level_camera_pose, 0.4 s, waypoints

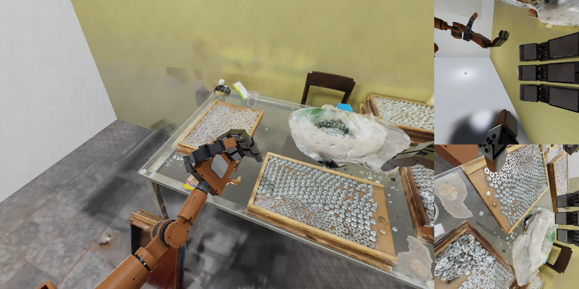R 517 460 269, -5 100 8, -42 6 -91, 114, tips -132 -31 146, -225 -161 110, -202 -193 107, -174 -219 95. L 65 393 442, 56 -70 -45, 82 39 42, 35, tips -132 62 127, -132 104 125, -107 130 124, -81 152 113. Base. Camera 649, 0 67 74, 100 0 0
R629615317495600508458506409114t500500500i500500500m500500500r500500500 L516598361556430455582539542035t500500500i500500500m500500500r500500500 B500500500

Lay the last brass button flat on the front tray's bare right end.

R629613317496600509458506409114 L516598361556431455582539543033t500501499i501499500m499501500r501499500
